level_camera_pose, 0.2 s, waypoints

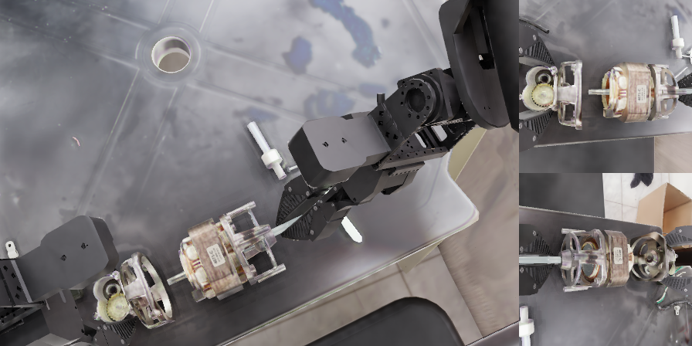R 38 777 148, -46 83 -30, -42 9 90, 8. L -156 772 63, 29 95 14, 43 0 -90, 53. Camera 821, 0 97 25, 100 0 0
R509694287454583470458509590008 L461693266529595514543500410053

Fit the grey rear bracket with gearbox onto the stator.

R509694287454583470458509590000 L462693266529595514543500410012
